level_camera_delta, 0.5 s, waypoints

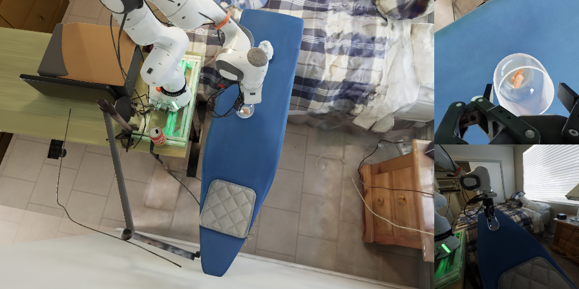R 127 1063 497, 0 100 1, 65 0 76, 87. Camera 1140, 0 96 27, 100 0 0

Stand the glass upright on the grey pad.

R497503501499500500500
